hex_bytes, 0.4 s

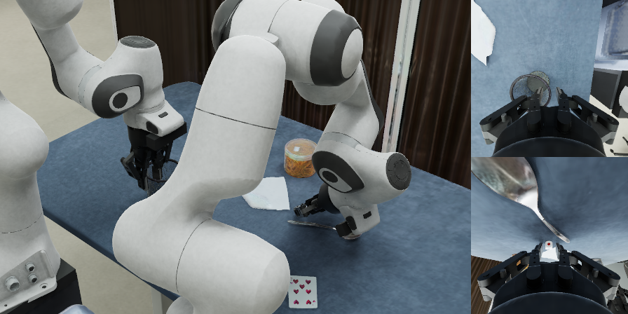R 160 959 1192, -43 71 56, -80 0 -60, 30. L -188 889 1207, 0 100 0, -66 0 -75, 31. Camera 982, 0 57 82, 100 0 0

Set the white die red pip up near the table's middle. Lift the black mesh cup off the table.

7FE7FF800800801802A637FC7F67F8800800800A0A
